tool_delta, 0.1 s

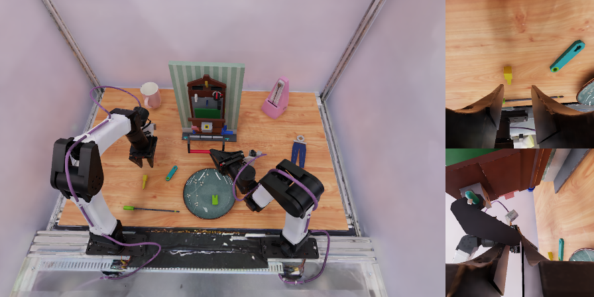R -15 788 441, -47 7 88, -2 100 -9, 13. L -283 845 420, 7 100 -2, 100 -7 -3, 39. Camera 917, 2 86 50, 100 -2 0

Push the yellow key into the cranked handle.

R500500500500500500487 L476486501507488500501
